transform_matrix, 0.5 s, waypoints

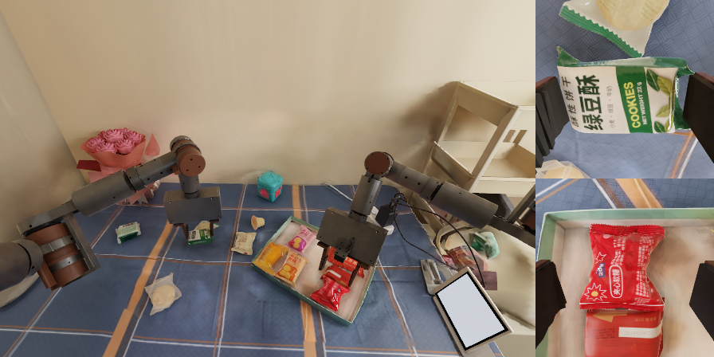R 531 -172 84, -40 27 -87, 56 83 0, 69. L 676 206 66, 0 0 -100, 18 -98 0, 65. Base. Camera 144 0 639, 82 1 -58, 1 -100 1
right matrix: -0.723 0.562 -0.402 0.531 0.492 0.827 0.271 -0.172 0.485 -0.002 -0.875 0.084; gripper: 0.069
left matrix: 0.984 0.179 0.004 0.676 0.179 -0.984 0.003 0.206 0.004 -0.003 -1.000 0.066; gripper: 0.065
base: 0.000 0.000 0.000

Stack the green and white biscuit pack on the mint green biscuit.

right matrix: -0.723 0.562 -0.402 0.531 0.492 0.827 0.271 -0.172 0.485 -0.002 -0.874 0.084
left matrix: 0.895 0.446 -0.011 0.713 0.446 -0.895 -0.010 0.388 -0.014 0.004 -1.000 0.069; gripper: 0.063
base: 0.000 0.000 -0.001
